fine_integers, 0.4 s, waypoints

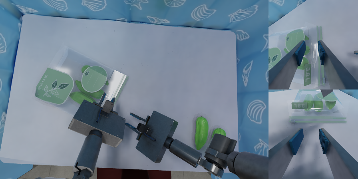R 348 5 64, 40 68 -62, 87 -50 1, 35. L 433 88 110, 61 -10 -79, -47 -84 -26, 29. Camera 402 12 637, 12 -4 -99, -5 -100 4
34807,454,6439,-21629,-12509,-10489,3517,43304,8759,11001,-27610,8481,-9876,2894

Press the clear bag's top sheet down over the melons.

34833,441,6435,-21641,-12497,-10491,3590,45619,11825,8575,-28714,8557,-8587,2950
